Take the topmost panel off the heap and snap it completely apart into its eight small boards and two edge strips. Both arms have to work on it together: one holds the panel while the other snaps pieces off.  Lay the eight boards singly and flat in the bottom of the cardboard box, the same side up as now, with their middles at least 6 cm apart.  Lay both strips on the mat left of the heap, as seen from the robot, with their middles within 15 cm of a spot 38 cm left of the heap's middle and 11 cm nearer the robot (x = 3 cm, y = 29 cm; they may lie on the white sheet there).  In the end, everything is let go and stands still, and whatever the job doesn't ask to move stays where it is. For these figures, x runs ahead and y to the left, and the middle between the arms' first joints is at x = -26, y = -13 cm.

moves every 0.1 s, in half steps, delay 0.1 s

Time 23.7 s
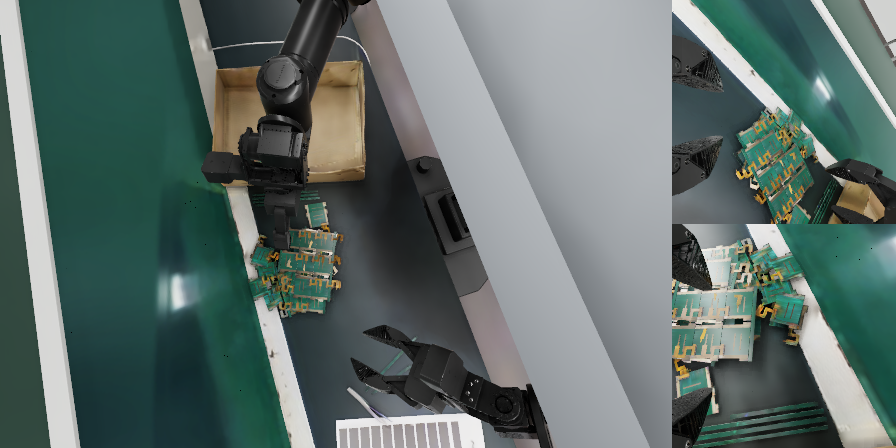C578 R470675279497595469509531595093e501608379 L502658224428565524551525583039e633601206

L468528527491520497485
L457536534489526496487
L465528524491522497491
L464526526491522497486
L455532534488526498488
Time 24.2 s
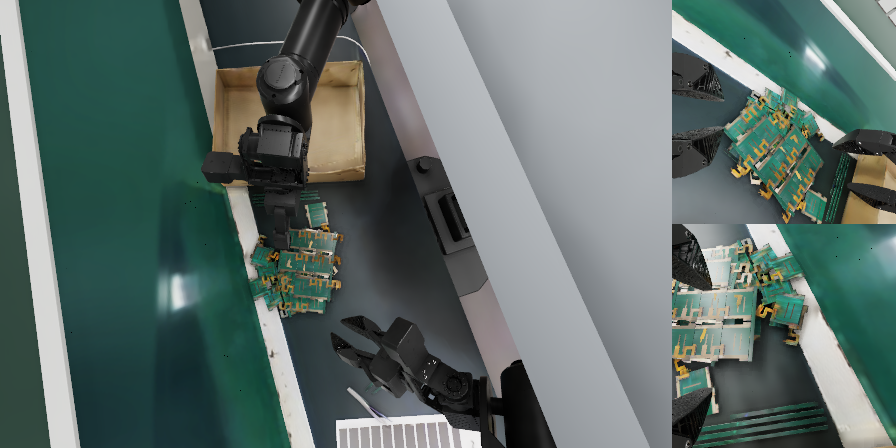C578 R470675279497595469509531595093e501608379 L494666230435570531566530569022e618603197

L463524528490520499491
L463524528492516497491
L458524530492516497493
L458520530494514500500
L477510518497506501500
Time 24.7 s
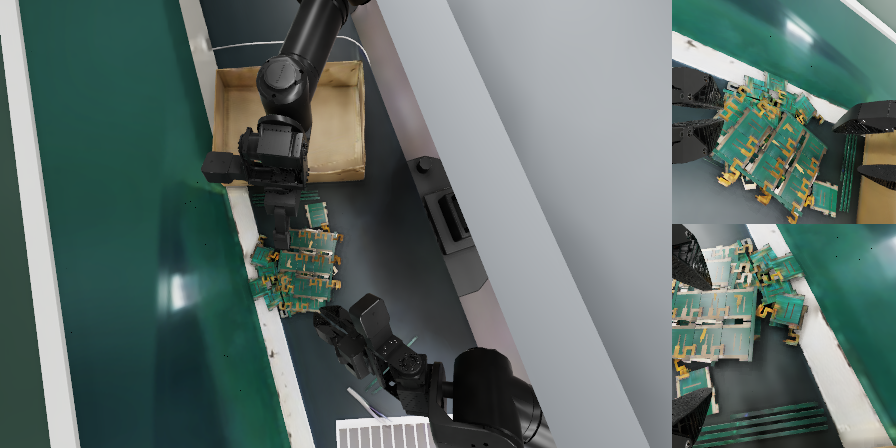C578 R470675279497595469509531595093e501608379 L484672237441573535576535555006e604607195

L482508515500504500494
L478510516498506499494
L475508517
L480506515498504499500
L485506512
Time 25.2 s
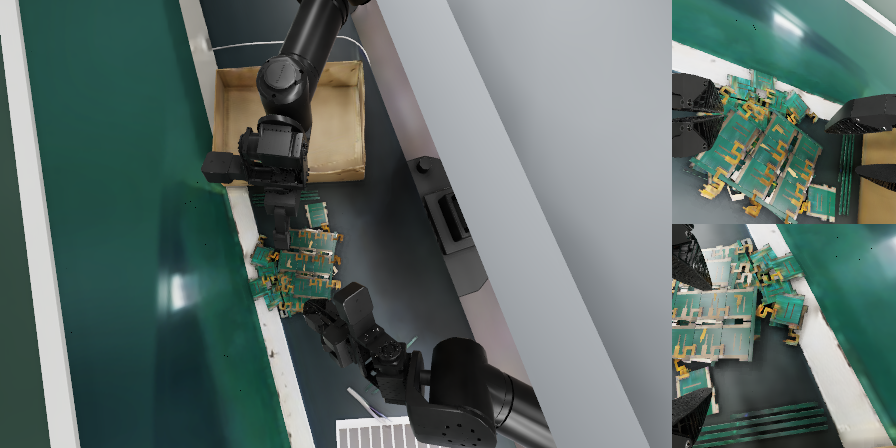C578 R470675279497595469509531595093e501608379 L479674241443574537578535551000e597611196

L487504508498502499500
L491504508
L491504508500502500500
L491504508
L490504505498504499500
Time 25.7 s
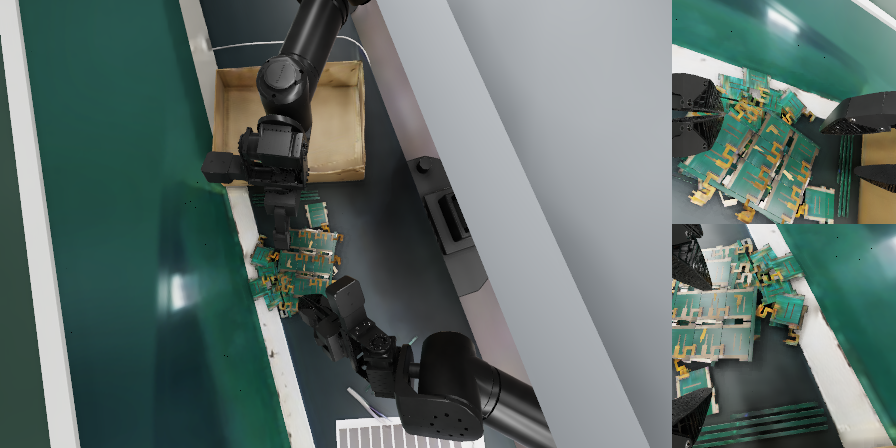C578 R470675279497595469509531595093e501608379 L476675243444574537579535550000e594612197

L492502504
L495500503
hold
hold
hold
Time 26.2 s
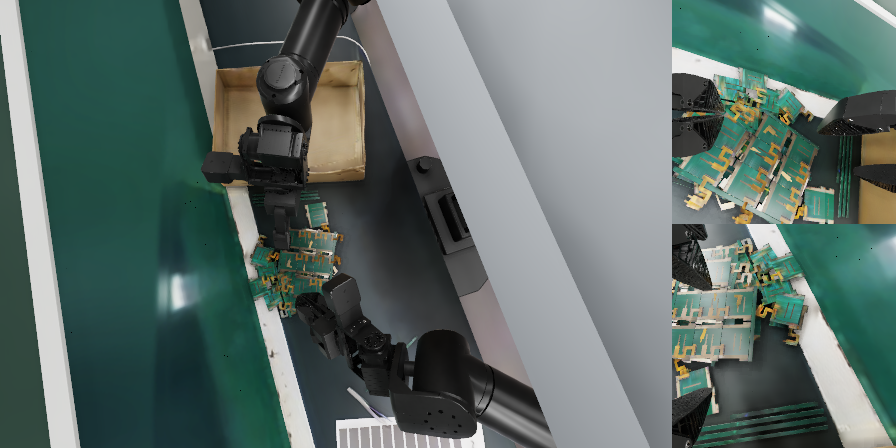C578 R470675279497595469509531595093e502608381 L475675244445574537580536548000e592613198

hold
R500510494485500501500 L501512503
R500518487472500503500 L503522503
R498528499472500503500 L504528506
R500524494470500503500 L504528506
R497524495470502503500 L504526508
R499526497470502503500 L502524507
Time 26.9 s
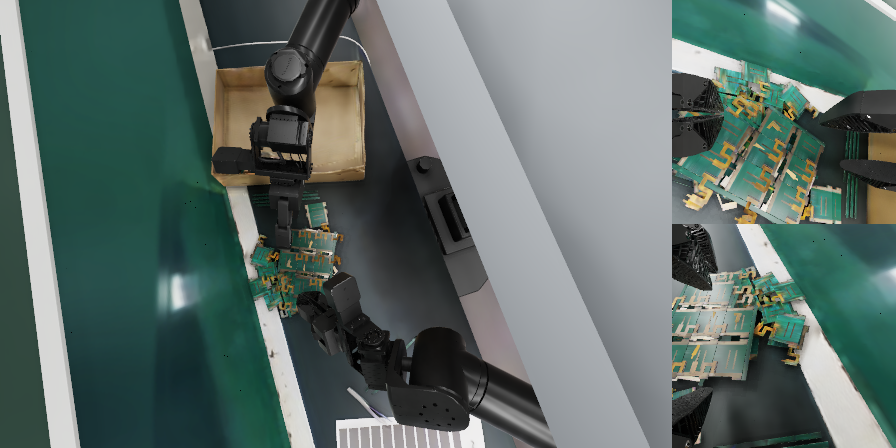C578 R469678273495581442507558581093e507609387 L475681244444574537580536548000e592614199

R499528497472500503500 L503522505
R497528497473500504500 L501520503
R496520492485502501500 L502518501
R499516489 L502514501
R501508477 L502508501
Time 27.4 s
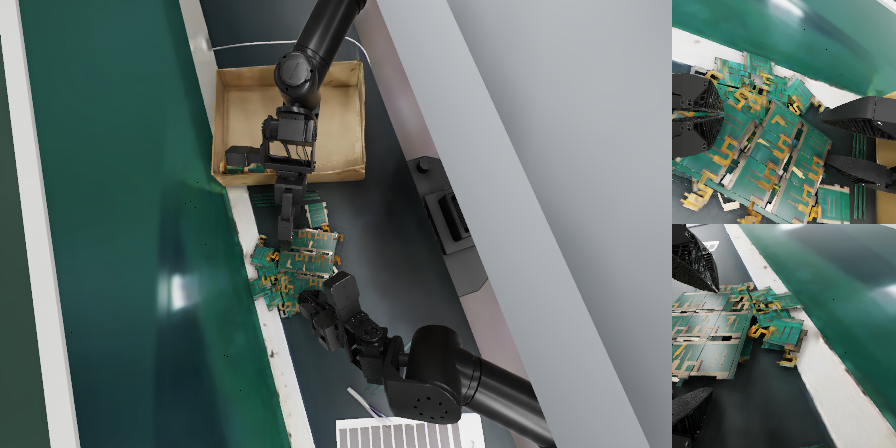C578 R469683271493569428506572569093e511611390 L475685245445574537580536548000e592615200

R499508479 L501504503
R497494495496500501491 L504502501
R499480508491500501491
R500482513493500502493
R503484511493500502485
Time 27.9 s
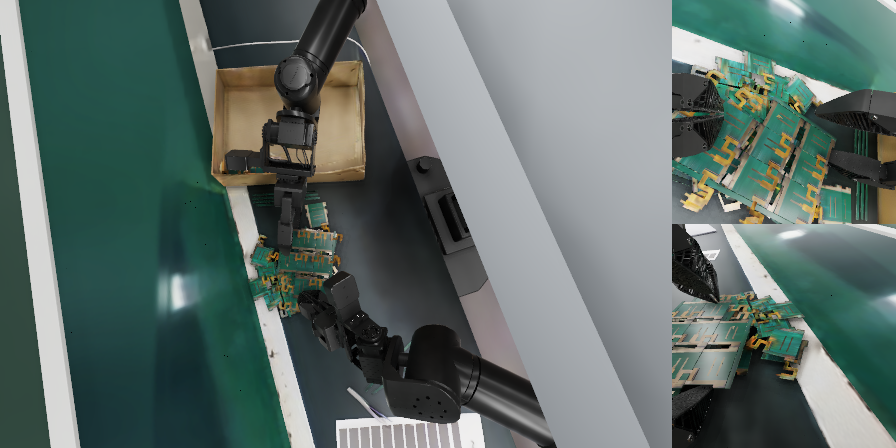C578 R469681269492566425505575566084e511611390 L475685245444574537580536548000e592615201

R503482511491498501488
R503484511494498500491 L502500501
R501484509494500500483
R501484509491500501486
R503486511491500501489
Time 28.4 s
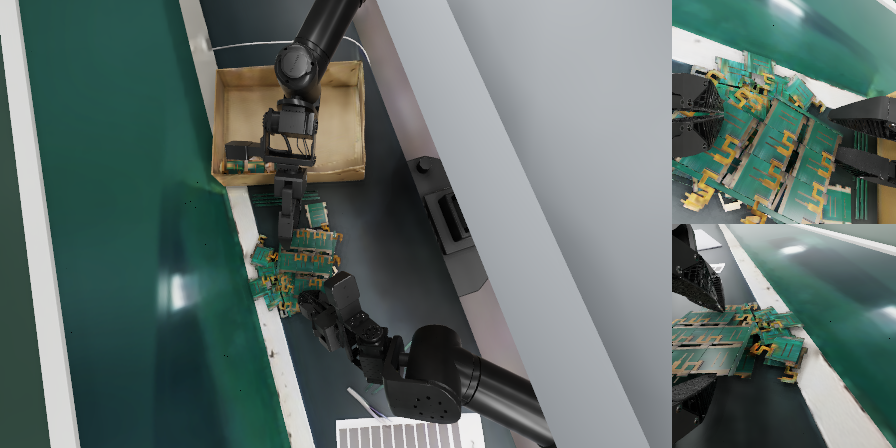C578 R469677272492561421505580560064e512610394 L475685245444574537580536548000e592615201

R503490505
R503492505496500501485
R503488505494500500486
R502490507496500501489 L500500500
R501488504496500501500
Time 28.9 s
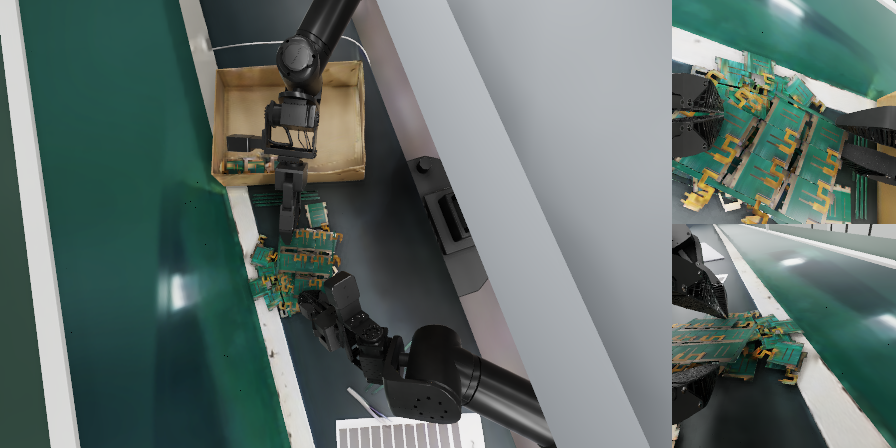C578 R469675273492557418504582557048e513608397 L475685245444574537580536548000e592615201

R501488503494500500484 L500500500
R501490503494500500485 L501500498
R503492505494500500489 L501498498
R503490505494500500500
R501490504493500502483
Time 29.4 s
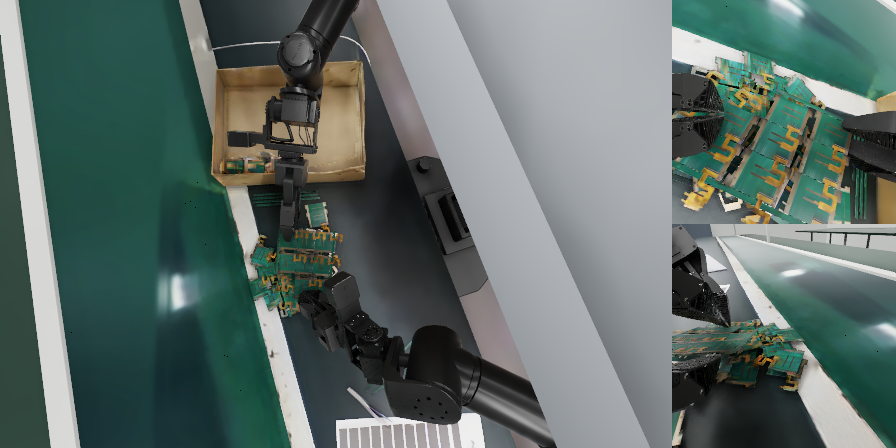C578 R469672274492552415504585552033e514608398 L476685245445574537580535548000e592615201

R499490502493500502484
R501492503494498500488
R502494501
R497496501496500501487
R498490499493500502488
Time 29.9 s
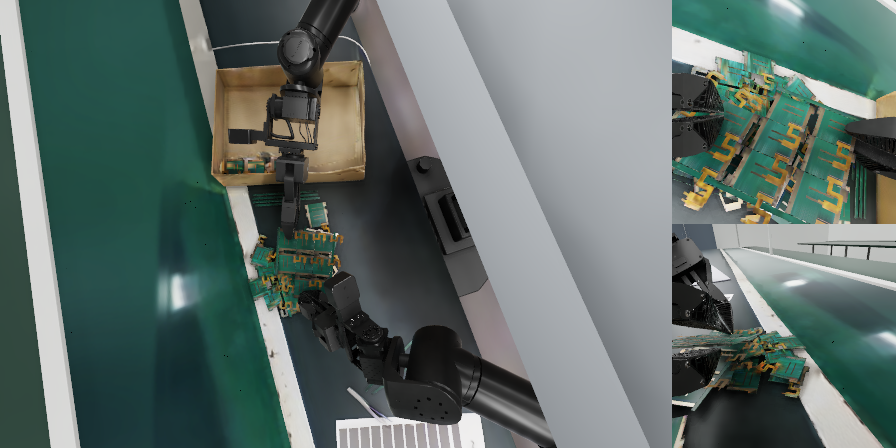C578 R469670274492547412504588547014e514608399 L476684245444574537580536548000e592615200

R498494499493500502493 L501498498
R500498500497500501495
hold
hold
hold
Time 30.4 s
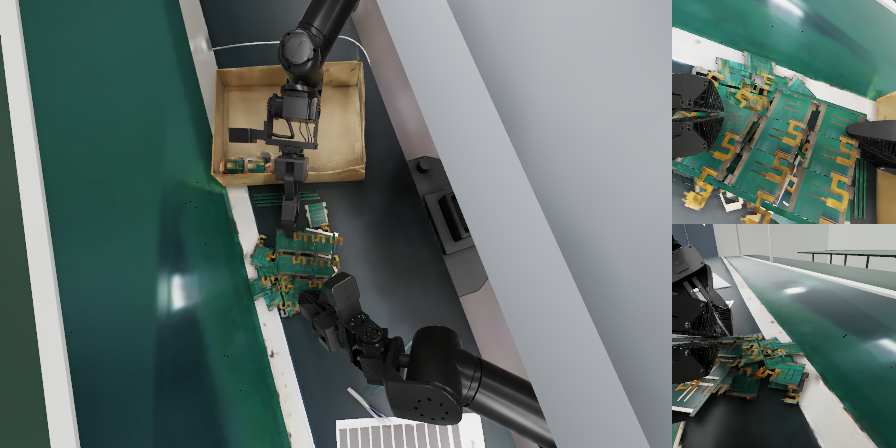C578 R469669274492545411503589545003e514608399 L476684245444574537580536548000e593615200

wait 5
L500492494501506504514
L499482489499512508506
L501478484499514510505
R499498502 L500474487499514510500
R501494503498500499499 L502476488499514510500
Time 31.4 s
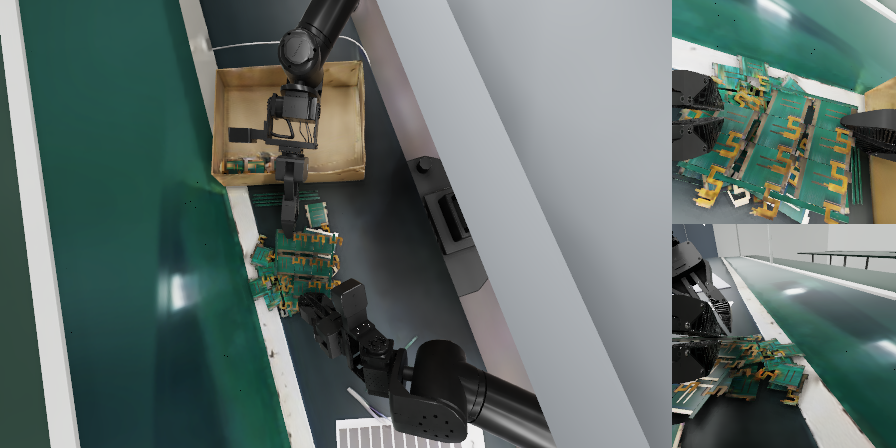C578 R469669273492545411503589545002e514607399 L477681243444571543582540540004e594611197

R502492501 L503474492499514510500
R504492501498498499499 L504476493499514510506
R504490501496496499499 L505472497499514510506
R503488503496496499499 L505474497499514510507
R501488504496496499499 L504474501501514511500
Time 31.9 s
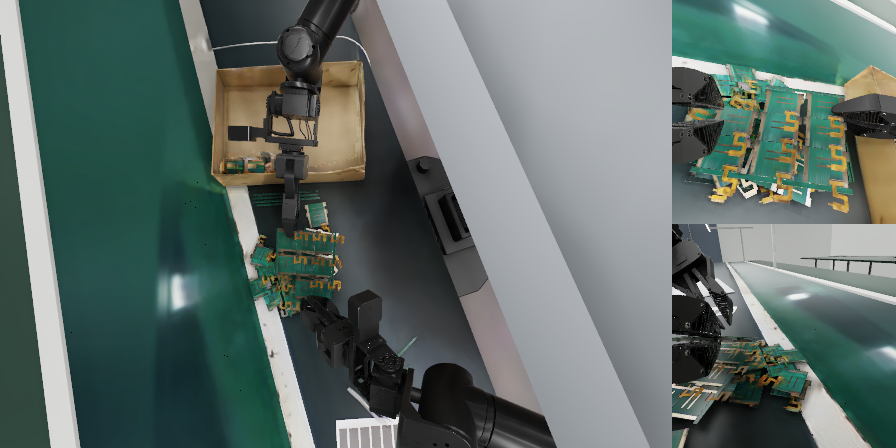C578 R470666274494542410502591542002e514607400 L479674243445567550583547528010e596607193

R503488505496494499499 L506476502499514510505
R503488505496494499499 L506476502499514510500
R504488506494496498499 L506474502499514510506
R506488506494494498499 L506474502499514510500
R508490509494494498499 L505474504498514512505
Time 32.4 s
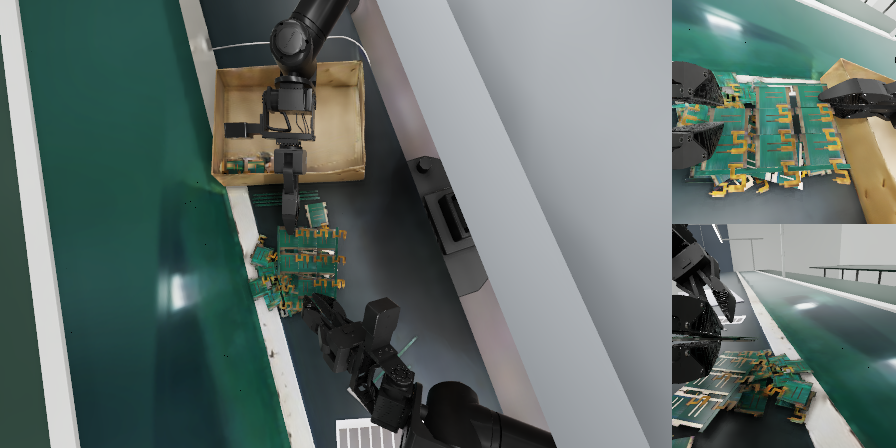C578 R472663275499538408501592538002e513605400 L481669244447563557582553519016e597604190

R504490508494494500499 L505476504498514512500
R510490508494492498499 L503474503501514511500
R510490509494492498499 L503474503501514511500
R510490509492492497499 L503472503498514512500
R510494509492492499499 L503474505498514512500
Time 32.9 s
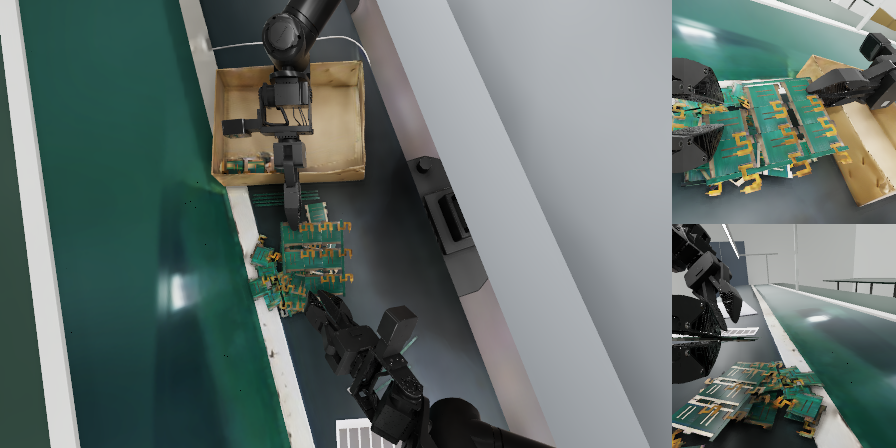C578 R474659277506531405500595531002e511604401 L484663247450558564579561506019e597601188

R510492509492492499499 L502472507498514512500
R514490509492490497499 L503474505499514510500
R512490508492490497499 L502472507499516510500
R510492508492490497499 L503474505498516512500
R514492509490490499499 L502474507500514513500
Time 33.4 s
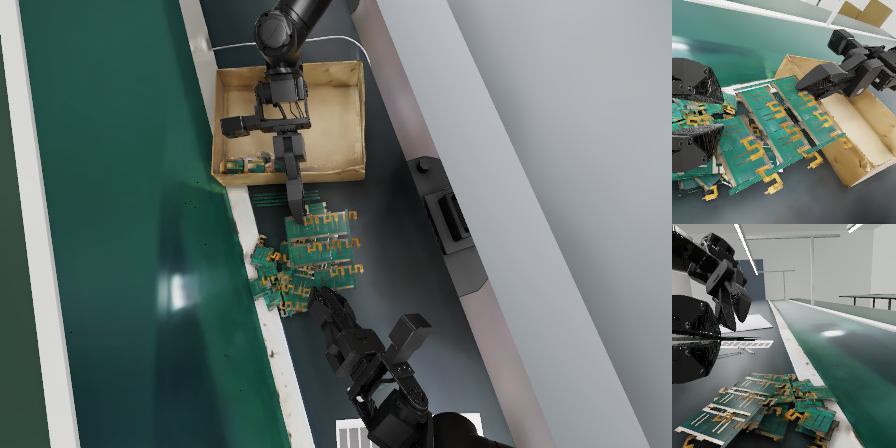C578 R477655279515523404499597523002e510603399 L486657249454554571573568495019e595600187

R514490509490490499499 L502474507501514511500
R514492509492490497499 L501474509499514510500
R511492506492490497499 L499478508499512510500
R509494505492492497499 L499482508499510508500
R509496505494494498499 L500484506500508506500
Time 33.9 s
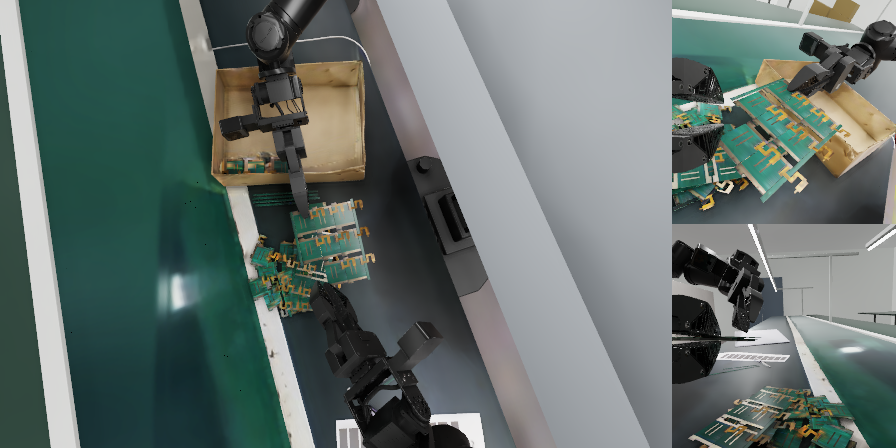C578 R480652281523514404498599514003e507603397 L488652251459551575567573487019e593600187

R511496506494494498499 L500484506500508506500
R511496504494492498499 L500484506500508506500
R508498503496494499499 L501486504500508506500
R506496502496496499499 L499486504500506506500
R509498503496494499499 L499488504501506504500
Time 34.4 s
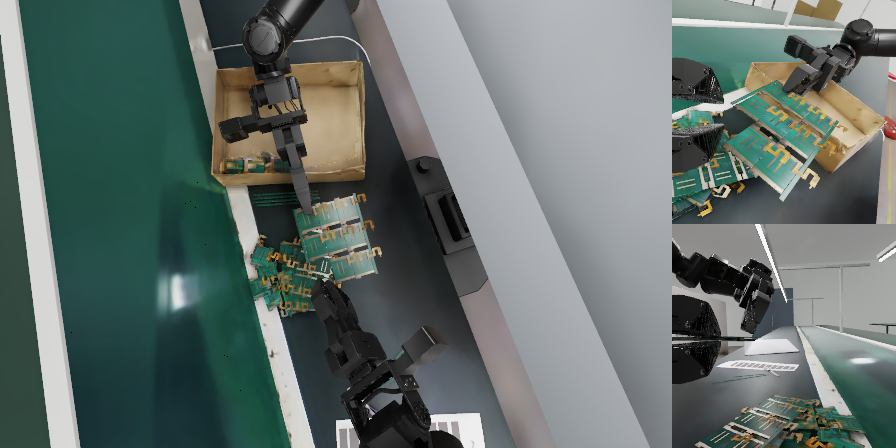C578 R482651283528509404499600509003e506603396 L489650252461550578563576483019e591600187

R509498503496494499499 L498486506501506504500
R506498502496494499499 L498486506501506504500
R507498504496494499499 L500486506500506506500
R506498502 L499490504501504504500
R511494506492494497499 L498484506500508506500
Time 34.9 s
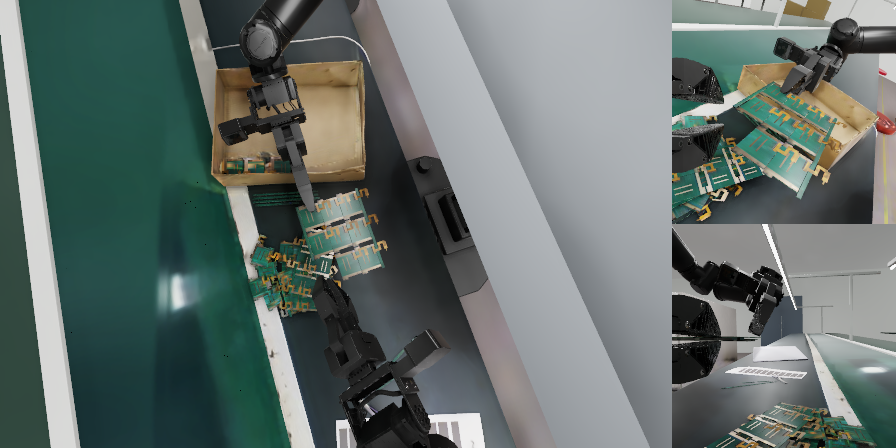C578 R483650284532505405499600505003e505603394 L489648253464549579560577480019e590600187

R518490510489488496499 L499474508501514511500
R511498504494492498498 L496480505501508509500
L496492501
L497496501
L497496501
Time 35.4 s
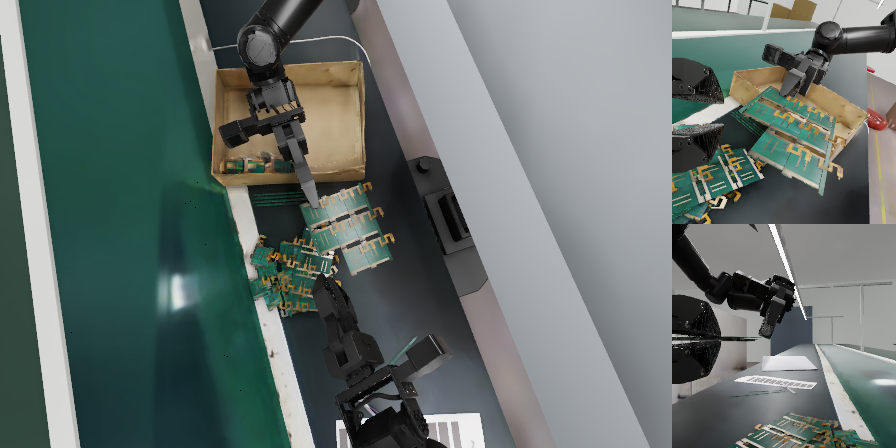C578 R485648285537500407500600500003e504603392 L489645254466547582556580477019e587602188

L497496501
L497496501
L497496501
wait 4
L498502506507506511500
L496506511513512523500
L493514508517510527500
L491510508517508527500
L489508507517510527500
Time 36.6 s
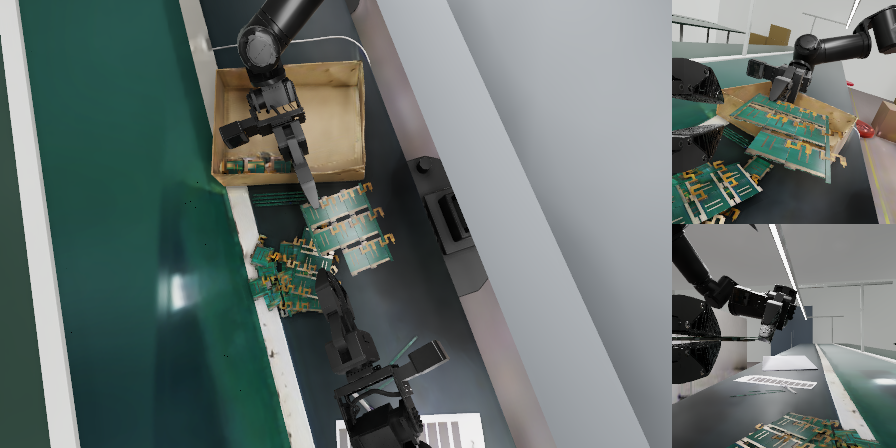C578 R485649285537500407500600500003e504604392 L489646257467531589536591481019e581608194

L489506507518510527500
L485502508520508528500
L482498509520508528500e456508524
L481494513520508530496e465492503
L490500518517512531495
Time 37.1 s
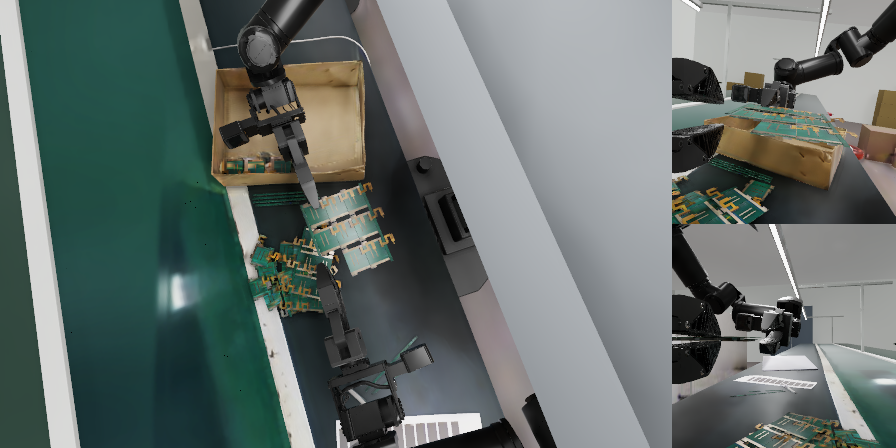C578 R485649285537500407500600500003e504604392 L487648259469510595513599494019e570614202

L496504524513512525494
L500504525507510517495e479486493
L501506521504508508500e485488493
L504508508
L499508508
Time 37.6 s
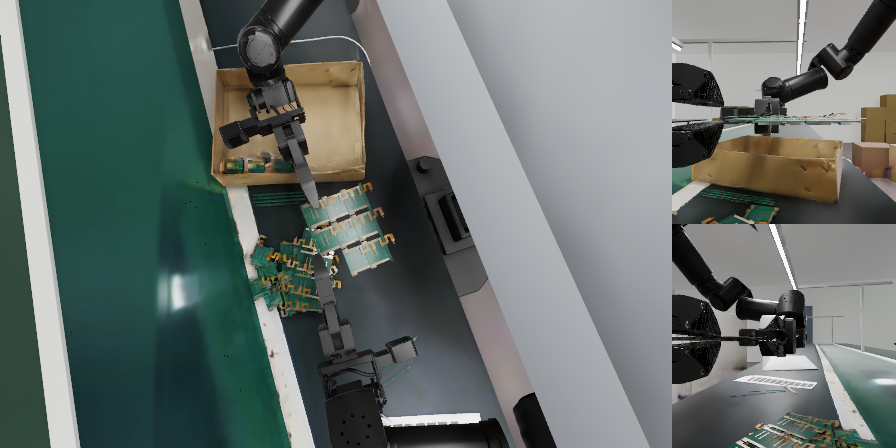C578 R485649285537500407500600500003e504604392 L486648264475499597500600501013e566612202

L497504509
L494502511
L495502509e499492491
L495500509e499490489
L503508503
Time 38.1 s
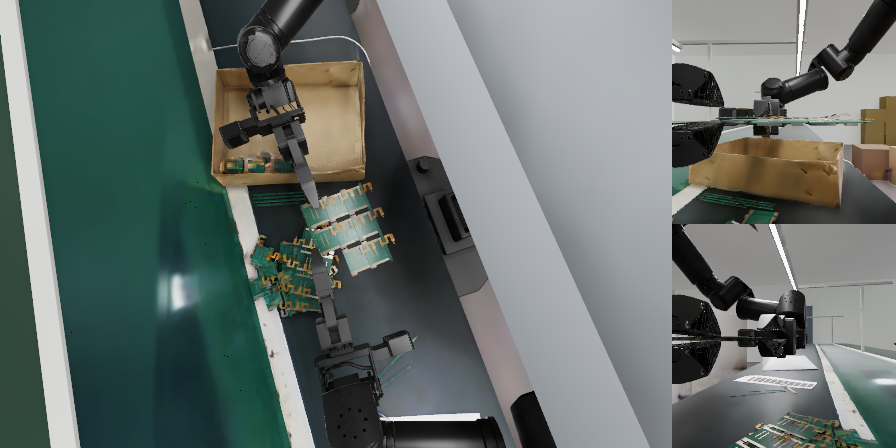C578 R485649285537500407500600500003e504604392 L485648266475499597499600501013e564611202

L502506501
L501504498
hold
hold
hold
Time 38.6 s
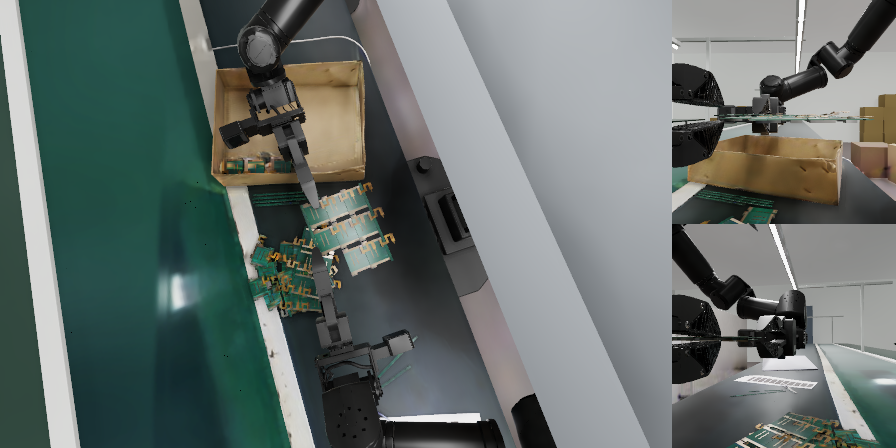C578 R485649285537500407500600500003e504604392 L485648266475499597500600501013e564611201

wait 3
L500502500499500502495
L498504499499500502495
L500502500500500500489
L500500500500500500492
hold
hold
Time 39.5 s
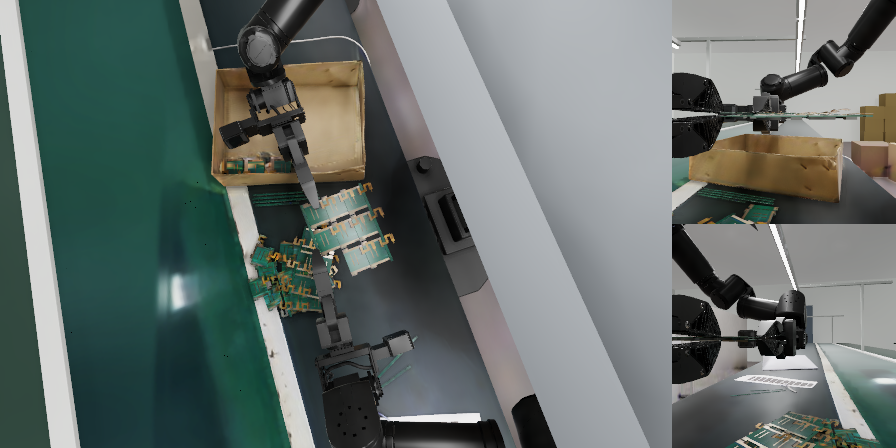C578 R485649285537500407500600500003e504604392 L485649266475499597499600500001e563611202

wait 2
L499502502505500485500
L499502502512500470500
L498504499514500465500
L496504499514500465500e458484507
L494504500514500465500e453478510
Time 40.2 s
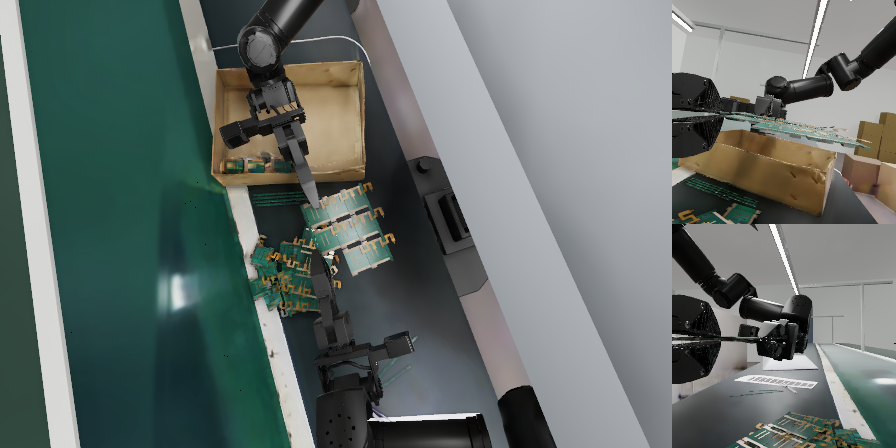C578 R485649285537500407500600500003e504604392 L485649266474496596523597510001e558610204

L496506499512502464500
L496494499507502479500
L494482494502500494500
L496484494
L499496496
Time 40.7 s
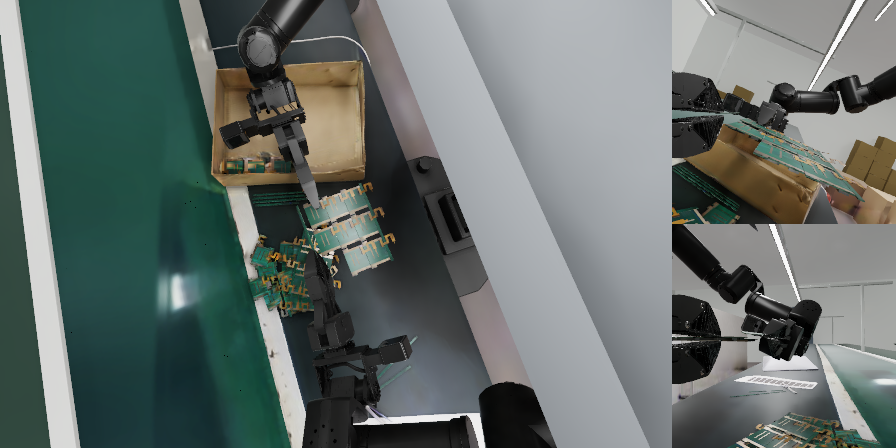C578 R486649285537500407500600500003e504604392 L483647265474495596537592515001e551606205

hold
hold
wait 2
L509494472501494498500
L517492442499490496500
L518500439496490494500
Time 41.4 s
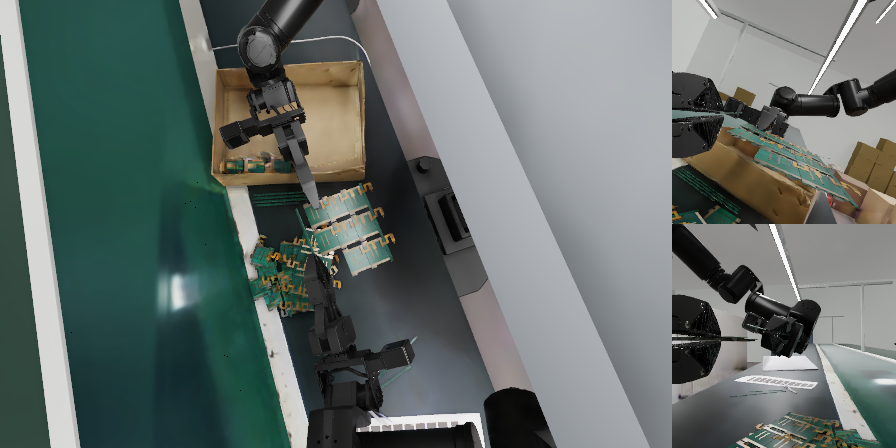C578 R485649285537500407500600500003e504604392 L484646259470495595538591517001e555606202

L522502446496490494500
L530502440497486495500
L529506444497486495500e555478455
L537512451496486492500e564472452
L554522457494488492500
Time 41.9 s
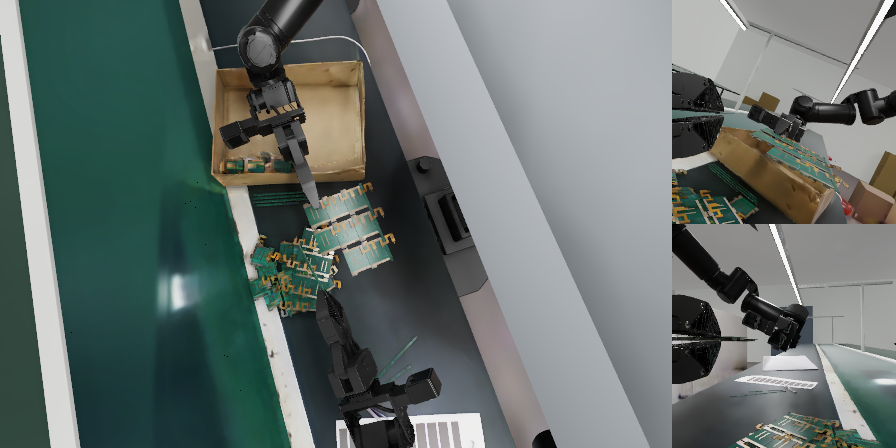C578 R485649285537500407500600500003e504604392 L490645246459498591539590519001e569602192

L560526452495486490500
L556518453496484492500
L556518453496484492500
L557520454497484491500
L537512472497490495500
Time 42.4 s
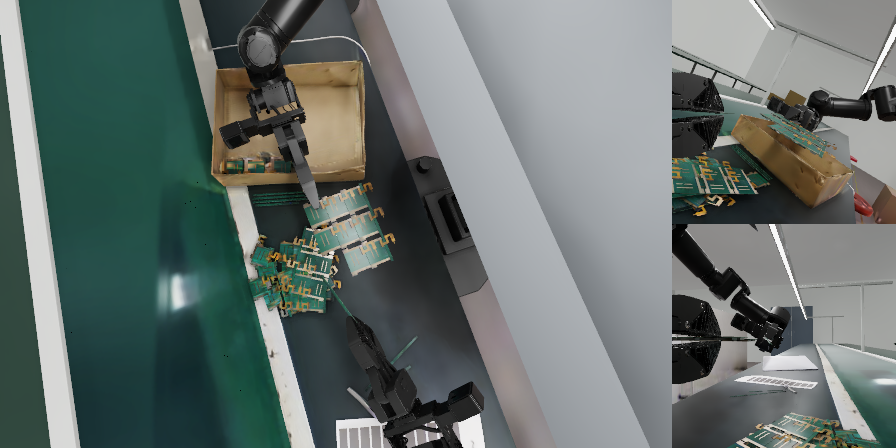C578 R485649285537500407500600500003e504604392 L504650233446505584542588522001e587596184

L537512472497490495500
L542512461497484495500
L556520451494482492500
L538514473497490495500
L538512473498490493500
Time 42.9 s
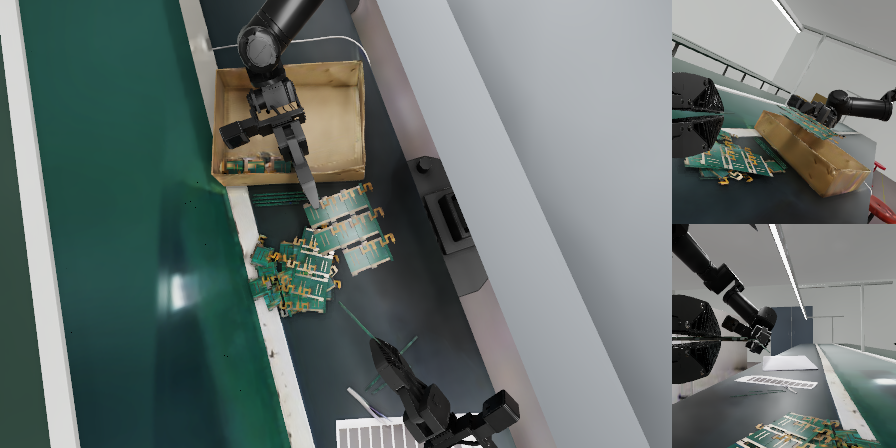C578 R485649285537500407500600500003e504604392 L514654224437510577544587525001e598588181

L544514462498484493500
L557520454496484492500
L538516475498492493500
L538516473496490492500
L545516460496484494500
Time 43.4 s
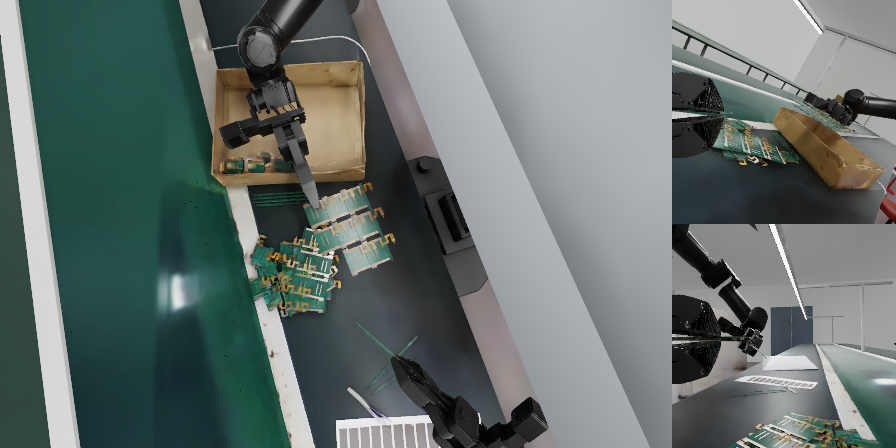C578 R485649285537500407500600500003e504604392 L522656215428514569543585528001e604580179

L561522455497484491500
L538514475498490493500
L538516473498490493500
L546514463498486493500
L559524454495484490500
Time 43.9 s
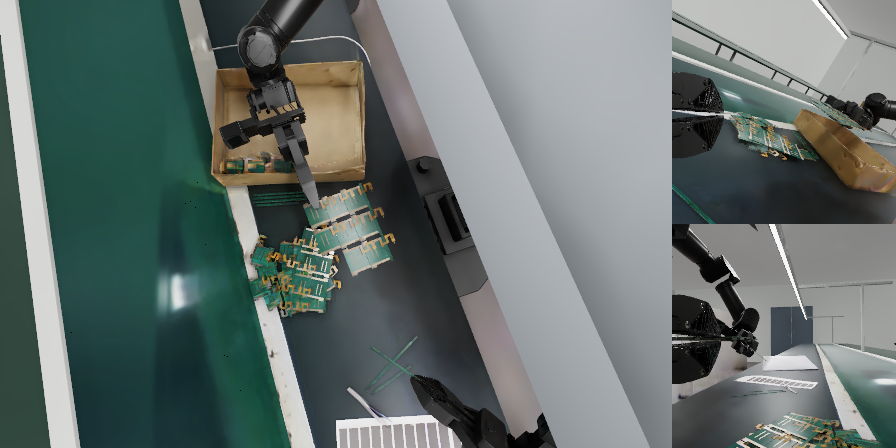C578 R485649285537500407500600500003e504604392 L534660205421519559544584532001e607574178

L537516470496490492500
L536522474498490493500
L542528461497484495500
L549534461496484492500
L543542466497484491500
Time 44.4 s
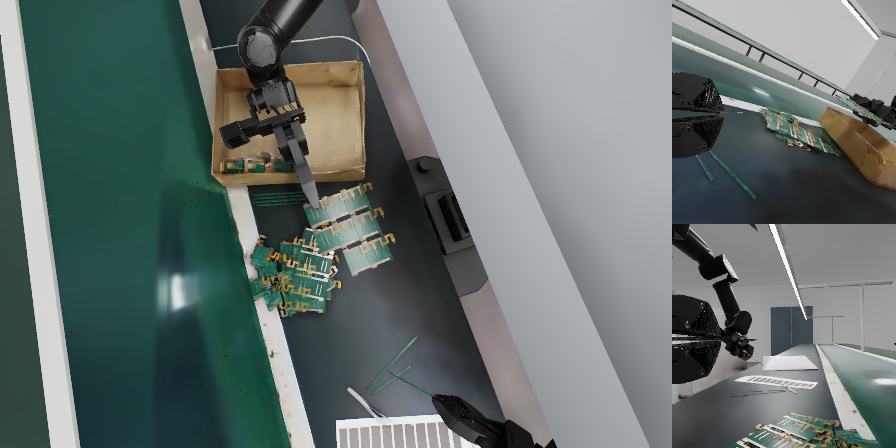C578 R485649285537500407500600500003e504604392 L544665196416525548544582535001e609573178

L539552464497484491500
L532546475498488493500
L523544480497490495500
L521548480497490497500
L516546489499494497500
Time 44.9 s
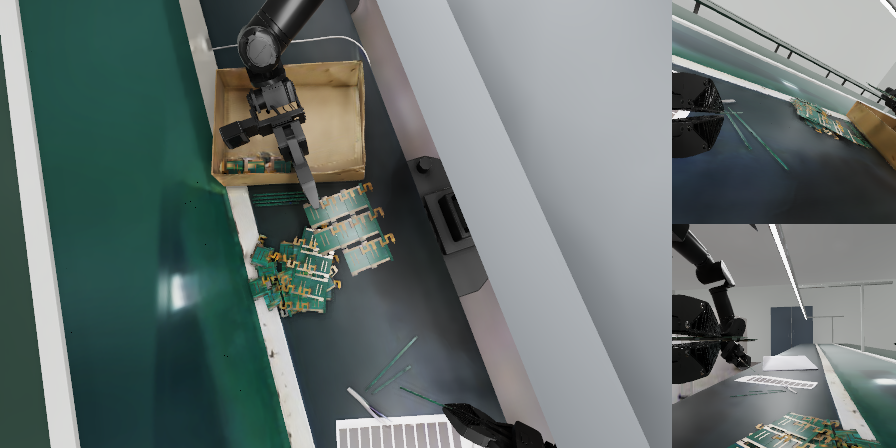C578 R485649285537500407500600500003e504604392 L551677189412530537544581538001e610579180

L508540496
L499520496500498500514
L499506496500498500508
L511500493500500500509
L521500492500500500505
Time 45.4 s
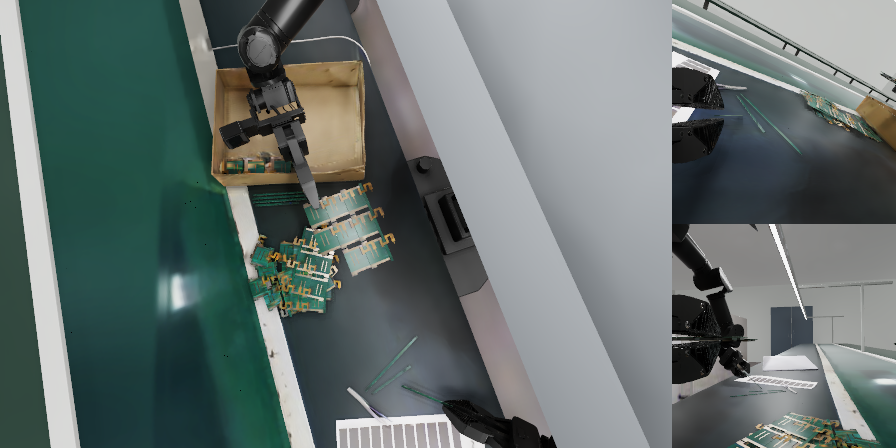C578 R485649285537500407500600500003e504604392 L553681188412531537545580539008e611585183

L528498490498500499506
L535494490
L533476490498500499506
L528460490500500500505
L516432497501500498508
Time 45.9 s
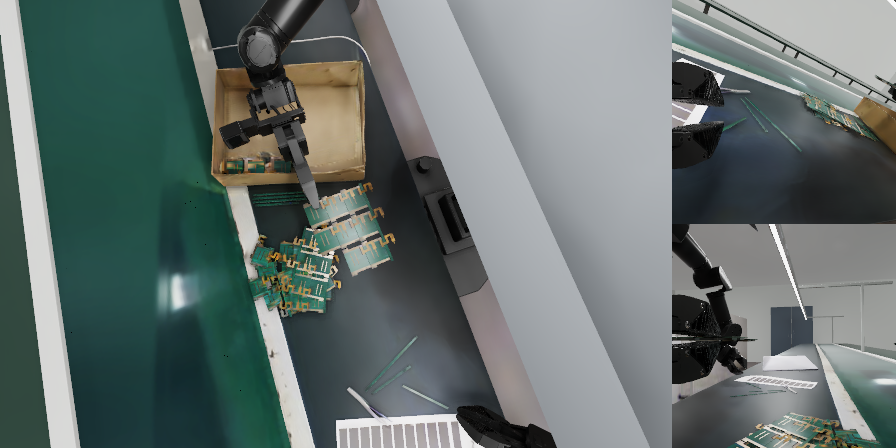C578 R485649285537500407500600500003e504604392 L559676186412530537544581539016e611580181

L506412500501500498506
L505442504
L507486504
L505502504
hold
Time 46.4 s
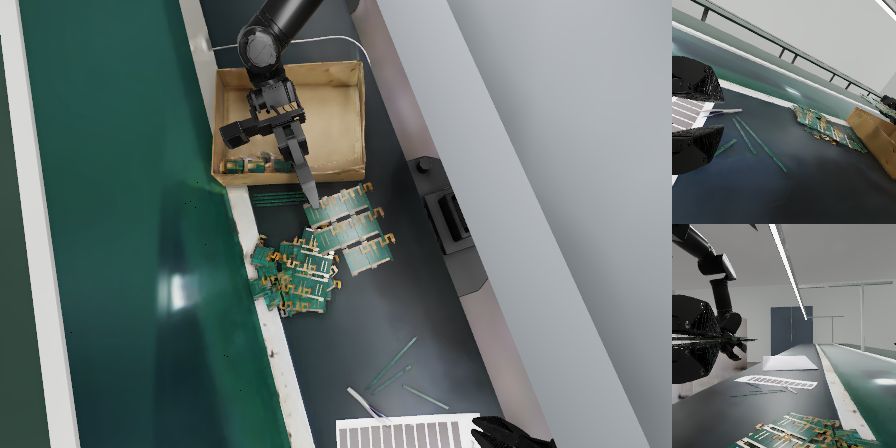C578 R485649285537500407500600500003e504603393 L560665185412531537544581539022e610568178

hold
R496498505e501496504
R489492515501504503498e503488518
R480482529502510507498e510476541
R475472544502514507499e517464558
R475466555504516508499e521452570
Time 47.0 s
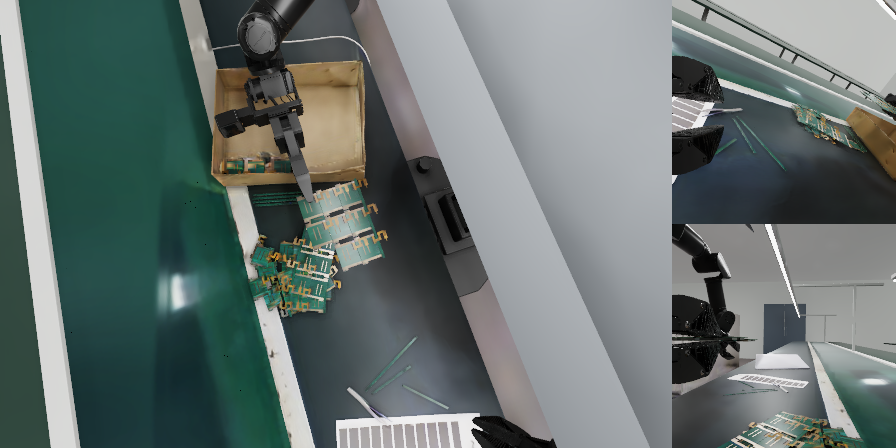C578 R481645290530502405496600501003e506598400 L560665186412531537544581539022e610568178

R471458562506520508499e527438578
R474450567508522507499e532426580
R479448569511524506499e539412580
R482444566511524504499e543402573
R489444564515524501499e546392564
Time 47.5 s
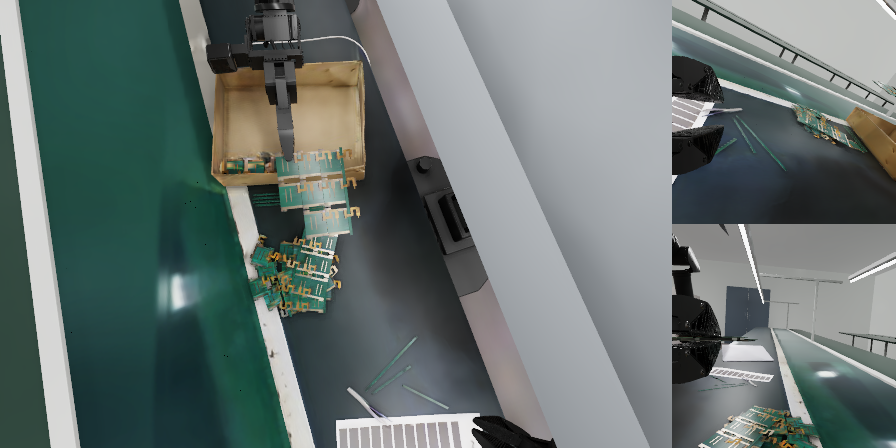C578 R472631307508511401490599510003e514578418 L560665186412531537544581539022e610568178

R493450559518526497499e550386552
R498456556519528494499e552384540
R505464550520526492499e552386528
R508472545522524490499e546388513
R513484538523522489499e541396503
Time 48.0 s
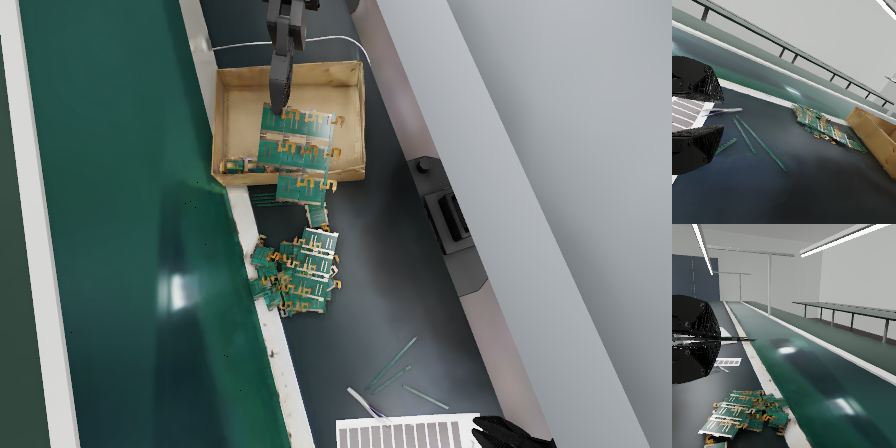C578 R469621321484529406500596529003e526551428 L560665186412531537544581539022e610568178

R515490532518520489499e535412495
R517496527516518490499e530428493
R514500521513514492499e522448490
R513502513506506494499e513470494
R507502504e503490497
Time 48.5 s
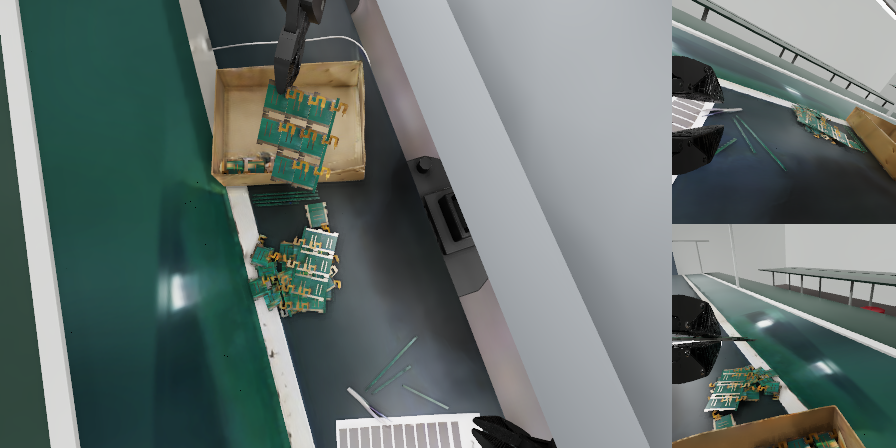C578 R471619328473542413511591541003e533534427 L560665186412531537544581539022e610568178

hold
hold
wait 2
L485464527501504504500
L469428555503508511500
L457420572504510514500
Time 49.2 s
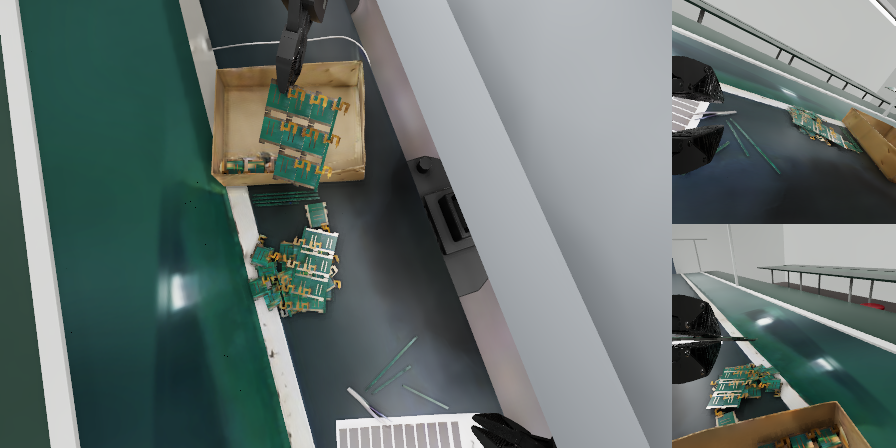C578 R472620328473542413512591540003e533533427 L557658191412527539542582538022e609564177

L453434577504510512500
L452456570504508512500
L454476563505506510500
L455484561505506510500
L468488538502504507500
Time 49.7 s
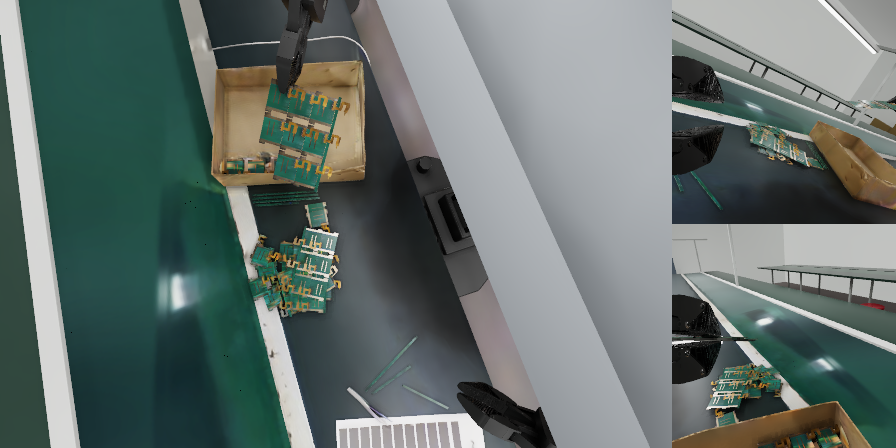C578 R472620328474542413512591540003e533533427 L547649208413518546537585538022e607556176

L468488538502504507500
L462490551501506509500
L453486560504506512500
L468488540503504509500
L468488540502504507500
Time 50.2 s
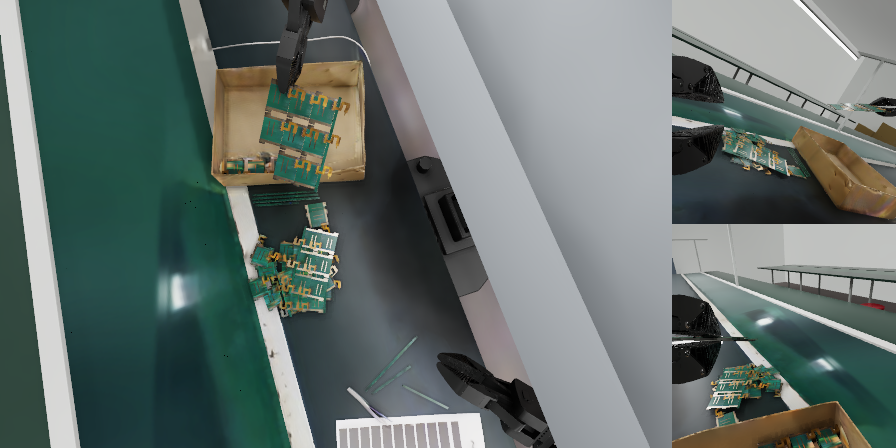C578 R472620328474542413512591540003e533533427 L539647220414511550533586538022e607559176

L462490553501506509500
L452484562504506512500
L468488540504504508500
L468488538502504507500
L460490550501504509500
